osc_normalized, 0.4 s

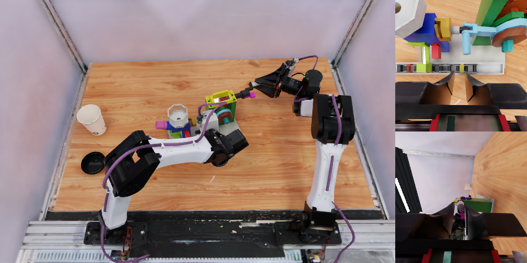R 511 -185 149, 44 90 4, 6 1 -100, 25. L 296 10 68, 75 24 -61, 29 -96 -2, 26. Camera -179 3 955, 51 4 -86, 1 -100 -4

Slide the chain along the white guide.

[0.000, 0.000, 0.000, 0.000, 0.000, 0.000, 0.44, 0.042, 0.014, -0.050, 0.000, 0.000, 0.000, 0.40]
